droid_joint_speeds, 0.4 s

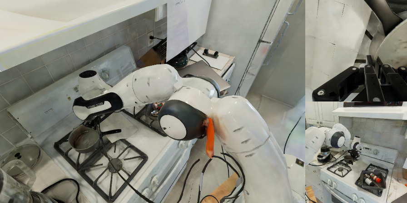R joints 15 47 10 -78 0 131 -3, 697 311 56, 4 16 -99, -42 90 13, 5. Camera 75 339 786, 59 -38 -71, -55 -83 -1

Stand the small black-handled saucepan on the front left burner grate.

[0.00, -0.02, 0.00, -0.01, 0.00, -0.01, 0.00, 1.00]
